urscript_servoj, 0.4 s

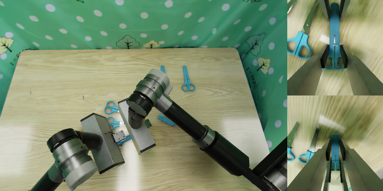R joints 139 -106 -138 -66 31 107 120, 369 55 20, -3 6 -100, -91 -41 0, 16. L joints -90 -94 143 -118 -1 107 12, 343 112 19, 10 -23 -97, -91 -42 1, 21. Camera 268 41 621, 39 -4 -92, -4 -100 3
servoj([2.4197, -1.8425, -2.4063, -1.1486, 0.5408, 1.8658, 2.0995]) # right
rq_move(206) # right
servoj([-1.5696, -1.6419, 2.5005, -2.0595, -0.0177, 1.8673, 0.2101]) # left
rq_move(189) # left

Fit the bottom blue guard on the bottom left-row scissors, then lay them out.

servoj([2.4212, -1.8437, -2.4075, -1.1505, 0.5425, 1.8687, 2.1030]) # right
rq_move(173) # right
servoj([-1.5700, -1.6422, 2.5018, -2.0597, -0.0190, 1.8638, 0.2101]) # left
rq_move(205) # left
